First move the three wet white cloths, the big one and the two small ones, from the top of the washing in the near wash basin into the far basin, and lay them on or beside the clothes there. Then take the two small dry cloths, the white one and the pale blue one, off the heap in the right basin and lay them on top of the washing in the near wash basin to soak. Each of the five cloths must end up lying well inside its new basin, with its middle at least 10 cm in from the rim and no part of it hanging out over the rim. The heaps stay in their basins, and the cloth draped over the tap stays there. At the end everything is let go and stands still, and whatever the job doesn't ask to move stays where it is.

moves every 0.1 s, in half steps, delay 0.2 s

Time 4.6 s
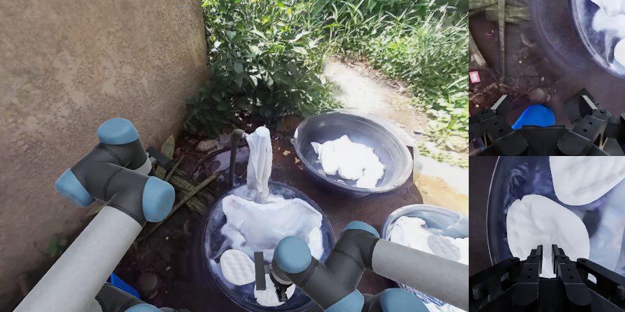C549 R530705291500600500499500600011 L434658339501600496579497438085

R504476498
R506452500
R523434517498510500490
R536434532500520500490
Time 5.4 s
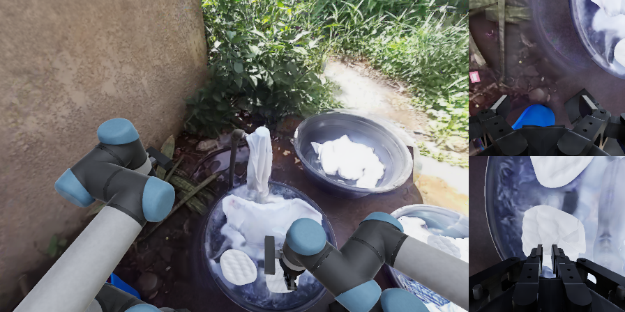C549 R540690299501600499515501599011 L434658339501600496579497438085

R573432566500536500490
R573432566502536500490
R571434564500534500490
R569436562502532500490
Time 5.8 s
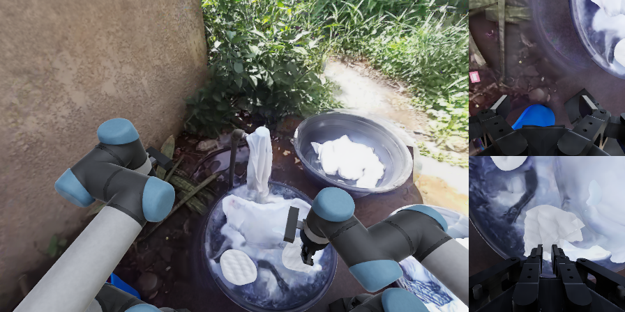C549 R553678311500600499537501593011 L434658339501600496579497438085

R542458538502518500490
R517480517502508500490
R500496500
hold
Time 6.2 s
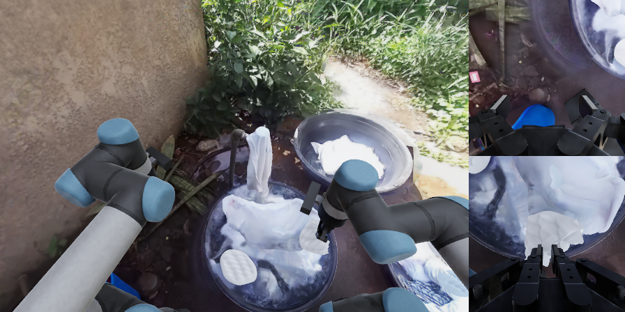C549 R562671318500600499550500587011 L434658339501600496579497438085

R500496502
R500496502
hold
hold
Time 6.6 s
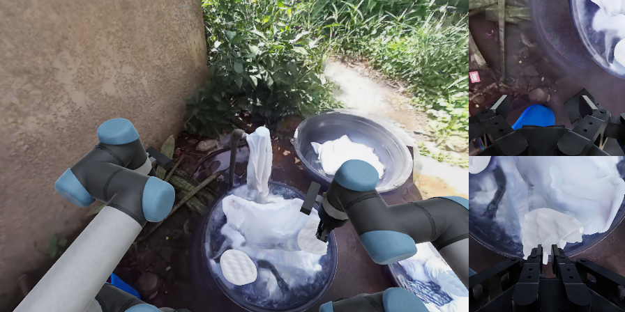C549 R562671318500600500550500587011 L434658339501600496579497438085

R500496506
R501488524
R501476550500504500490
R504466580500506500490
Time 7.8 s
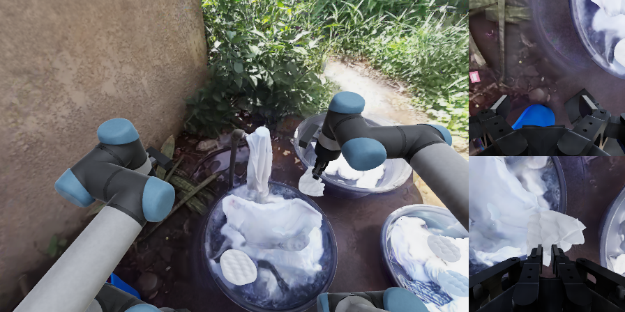C549 R570658374500600500561500580011 L434658339501600496579497438085

R594562731500514500490
R606582724498516500490
R617604712498516500490
R622618695500514500490
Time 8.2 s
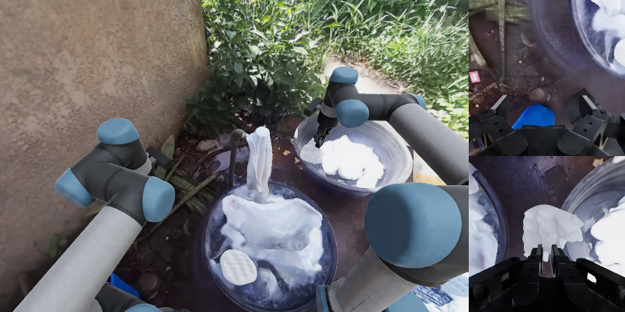C549 R587668416500600500568500573011 L434658339501600496579497438085

R625632673500514500490
R622636649500512500490
R618638626498512500490
R607632604500510500490
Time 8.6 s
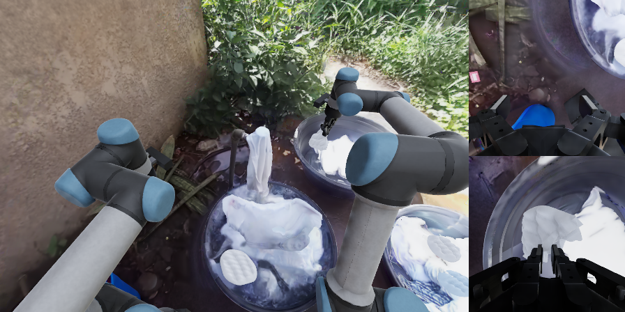C549 R609690450500600500574500567010 L434658339501600496579497438085

R594622581500510500490
R577604558500508500490
R558580541
R535552524
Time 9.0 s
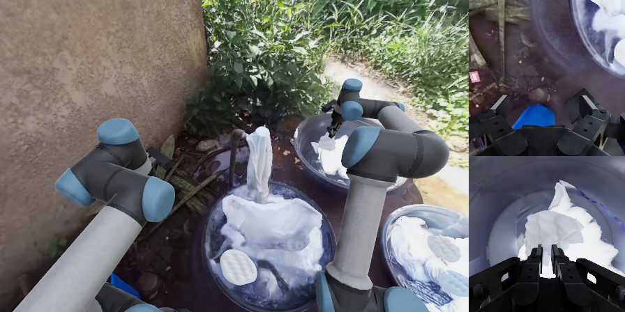C549 R627711466500600500578500562010 L434658339501600496579497438085

R516526509
R504512500
R500508498
R500508498
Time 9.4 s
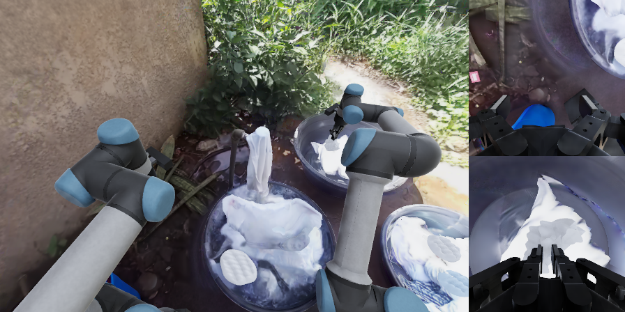C549 R631717469500600500579499562010 L434658339501600496579497438085

R500508498
R500508498
R500506498
R500506498
R500506498
R500504498
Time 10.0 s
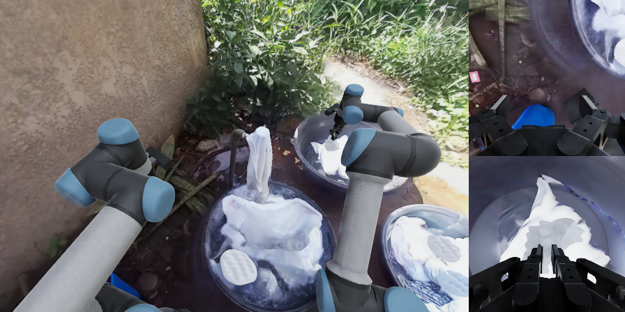C549 R632717469500600500579499562010 L434658339501600496579497438085

R498504498
R498504498
R498504498498502502515
R498504496498502502515
R498490496498502502540
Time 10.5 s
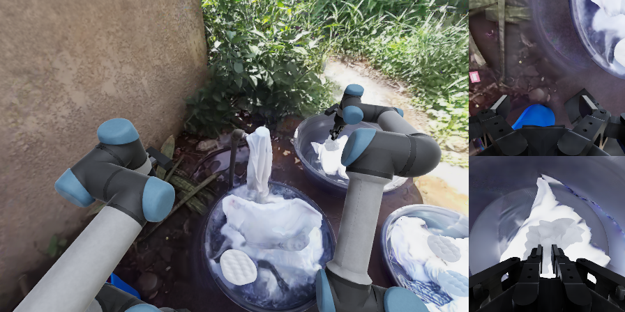C549 R632717469500600500579500561010 L434658339501600496579497438085

R498474496498500500540
R489446481500498500540
R480430465500496500540
R469428448502496500537
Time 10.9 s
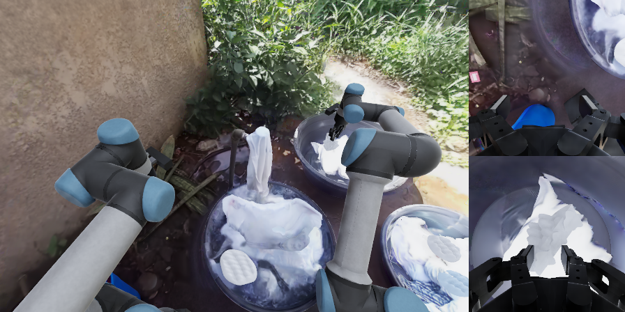C549 R631714468500600499579501561048 L434658339501600496579497438085

R465436446502496500525
R474458465502498500512
R485476487
R494490502
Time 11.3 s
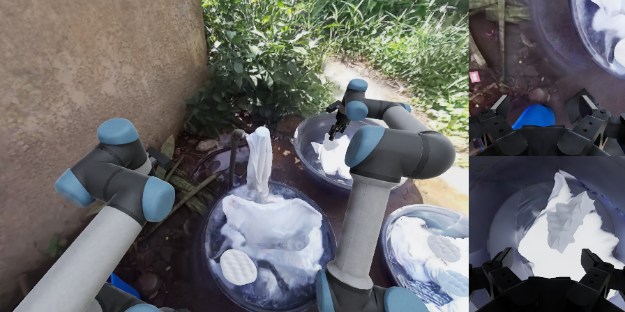C549 R627705458499600499578501563085 L434658339501600496579497438085

R494490502
R494490502
R494490502
R496492502
R498494502
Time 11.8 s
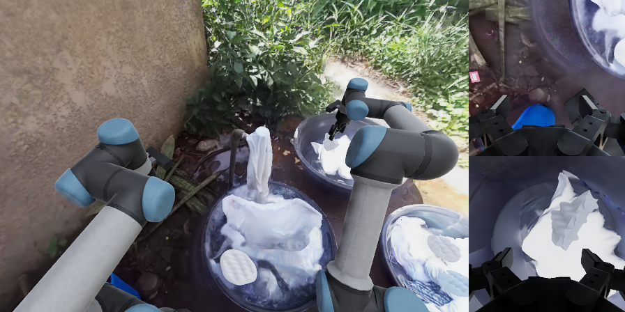C549 R626704458499600499578501563085 L434658339501600496579497438085

R498496500
hold
hold
hold
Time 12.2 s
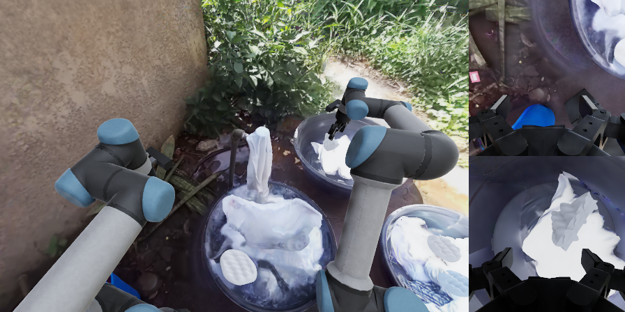C549 R626703459499600499578501563085 L434658339501600496579497438085

R494494496
R477478479500496500500
R452458453500494500500
R428438424500490500500
R407424397500490500500
R393416368500486500500
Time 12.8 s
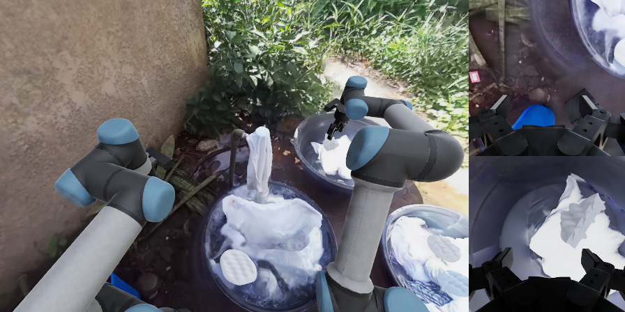C549 R618697451499600499576501565085 L434658339501600496579497438085

R384418342500486500500
R381426318500484500500
R382440298502484500500
R389456284502482500500
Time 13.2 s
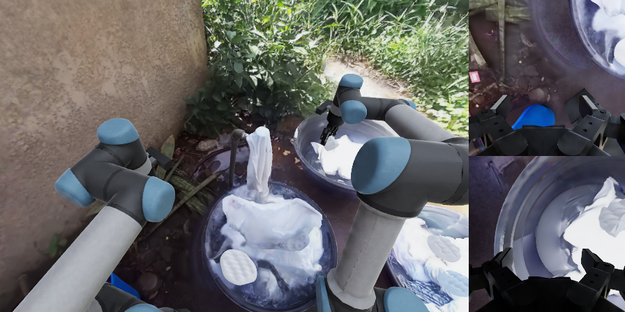C549 R598681424499600499570501572085 L434658339501600496579497438085

R400476274500482500500
R412496273500482498500
R426518278500484498500
R441534293500484500500
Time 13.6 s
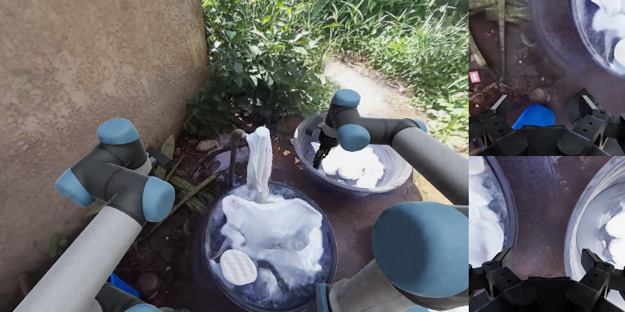C549 R578676383500600500561501579085 L434658339501600496579497438085

R456544313500486500500
R466548340500488500500
R477548369500490500500
R485542405500492500500
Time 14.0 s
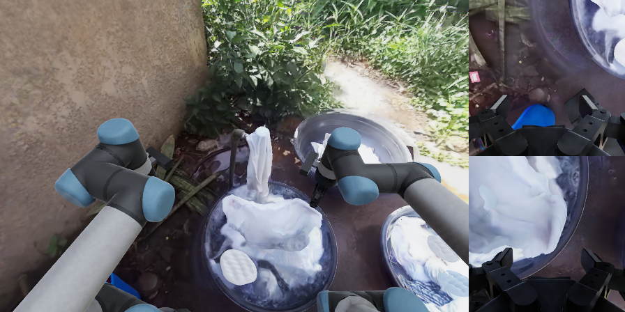C549 R569682347500600500554500584085 L434658339501600496579497438085

R493528442
R497514476
R500506492
R500504498
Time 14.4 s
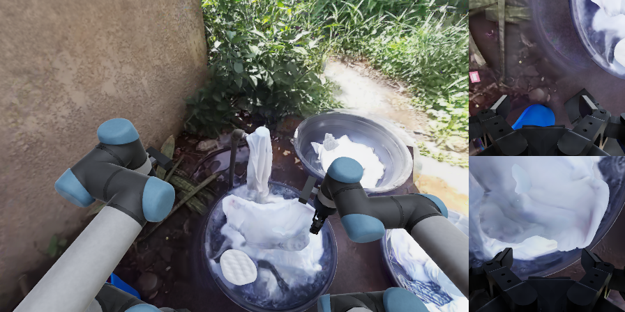C549 R567687335500600501551499586085 L434658339501600496579497438085

R500504498
R500504498
R500504498
R500504498
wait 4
R492500502500496500500
R470500502500486500500
R436500501500474500500
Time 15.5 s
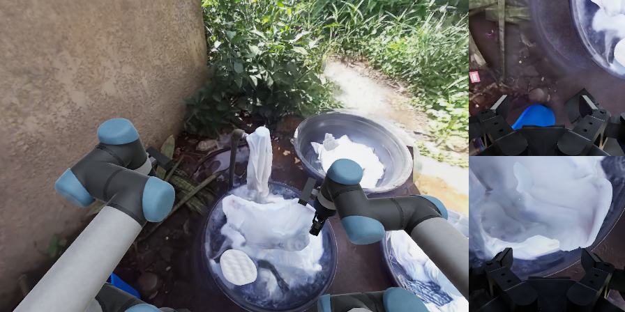C549 R567688334500600500550500586085 L434658339501600496579497438085

R402502497500462500500
R372504489500452500500
R349508474500446500500
R334512455500442500500
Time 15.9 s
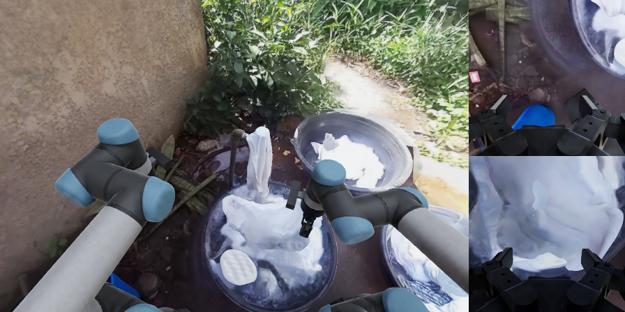C549 R551689333500600500530500595085 L434658339501600496579497438085

R329518435500440500500
R334524417500442500500
R347526406502446500500
R371526405502454502500
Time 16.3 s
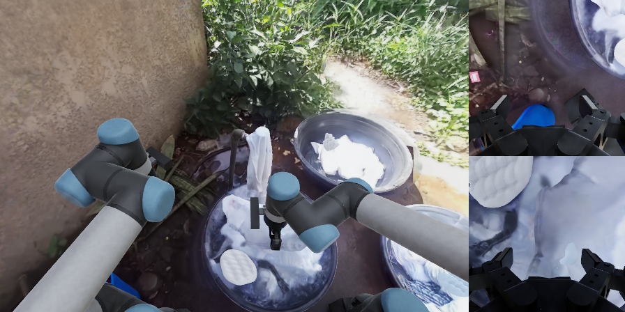C549 R524692324500600499498501600085 L434658339501600496579497438085

R402520421500464502500
R441512447500478500500
R473502479500492500500
R492498496
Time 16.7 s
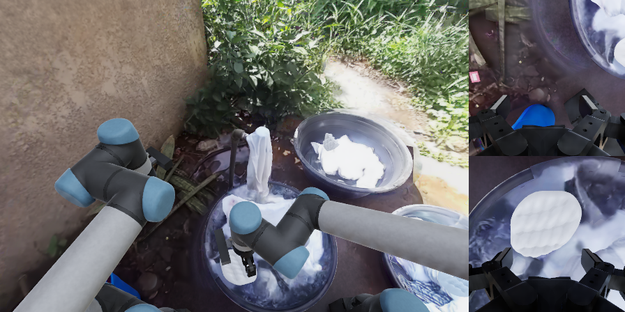C549 R501697307500600499469501595085 L434658339501600496579497438085

R496496504
R496496504
R498498504
hold
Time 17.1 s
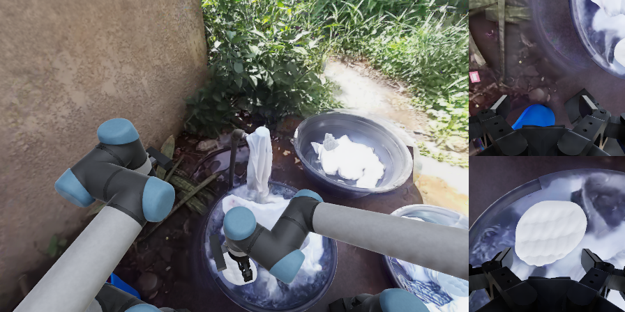C549 R500697306500600500469500595085 L434658339501600496579497438085

hold
R496508500500500500463
R492518498500500500463
R488526497500500500465
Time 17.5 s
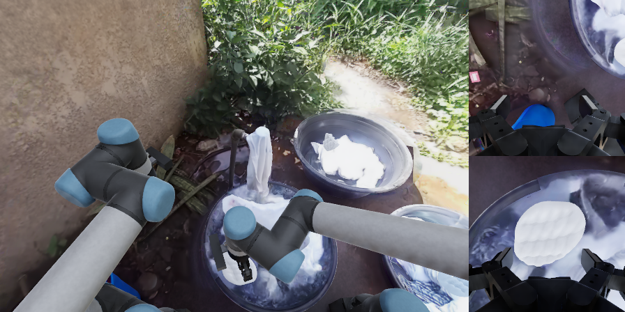C549 R500697306500600500469500595083 L434658339501600496579497438085

R488528495500500500480
R492528496500500500495
R498530496
R502526496
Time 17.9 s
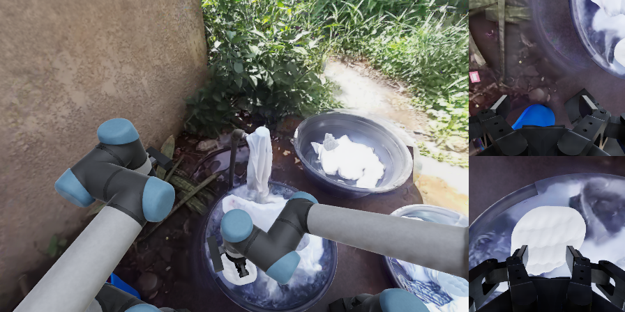C549 R498701306500600500469500595048 L434658339501600496579497438085

R502520496
R502512498500498500460
R502508498500498500460
R502504496500500500460
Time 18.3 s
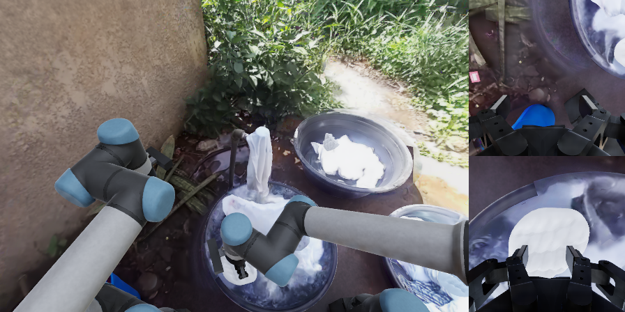C549 R498705306499600500469499595046 L434658339501600496579497438085

R502504496498500498469
R504504496498500498484
R504504498500500498490
R504504498500500500490
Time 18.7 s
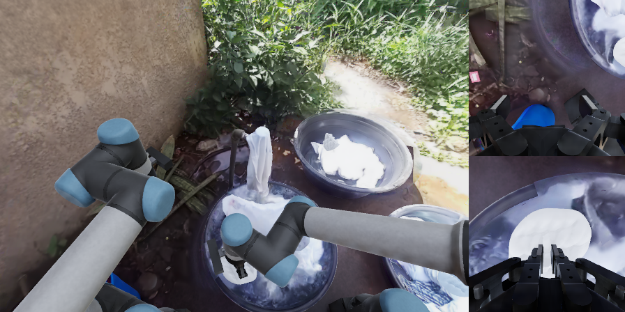C549 R498705306500600500468500595009 L434658339501600496579497438085

R502502500500500500490
hold
hold
hold
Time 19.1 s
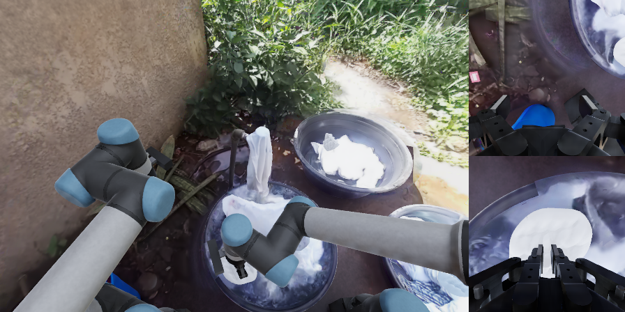C549 R498705306499600500468500595009 L434658339501600496579497438085

hold
R506474500
R512446503
R535428514500512500490
R557430527500522500490
R580430538500532500490
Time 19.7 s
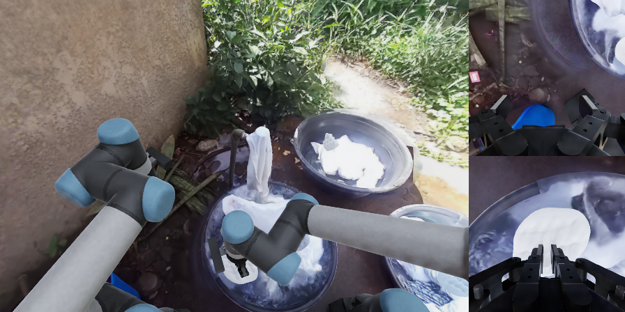C549 R500698306500600500470500595009 L434658339501600496579497438085

R590428541500532500490
R598428543500534500490
R598430543500534500490
R598430543500534500490
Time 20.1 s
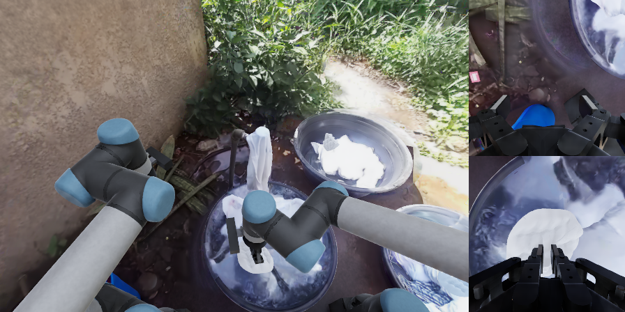C549 R516685313500600500490500599009 L434658339501600496579497438085

R598430541502534500490
R596428543502534500490
R596428543502534500490
R596428543500534500490
